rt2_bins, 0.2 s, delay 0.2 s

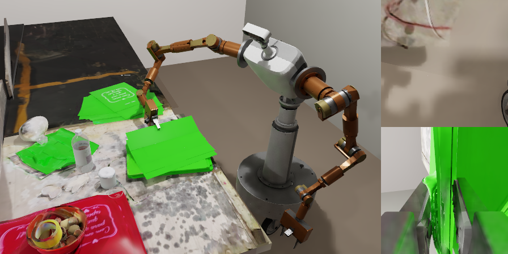R 756 -267 99, 10 95 -31, -2 -31 -95, 9. L 379 444 -369, 24 -3 -97, 1 -100 3, 84. Base. Camera 1447 1106 1129, -46 -69 -56, -83 55 0

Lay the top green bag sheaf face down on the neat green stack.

0 129 128 123 131 128 127 255 128 128 128 128 128 128 4 128 128 128
